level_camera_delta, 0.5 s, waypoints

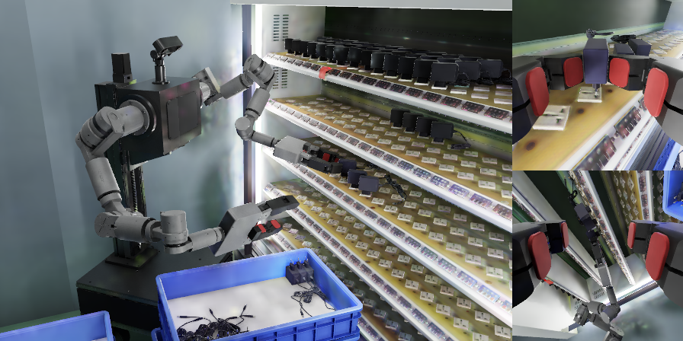R 95 683 1442, 70 12 70, -43 86 29, 106. L 360 653 1832, 90 22 -38, -39 4 -92, 7. Camera 1076, 0 34 94, 100 0 0

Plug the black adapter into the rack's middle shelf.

R500500500500500500501 L501513501500500500493
